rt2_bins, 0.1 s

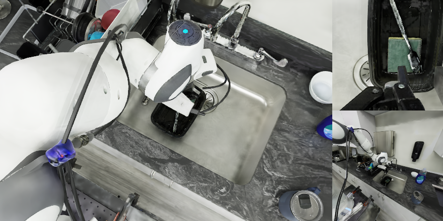R 557 -105 106, 0 -1 -100, 4 100 -1, 30. Camera 255 -222 943, 26 15 -95, 48 -88 0

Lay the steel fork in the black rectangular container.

0 128 128 128 128 128 128 166
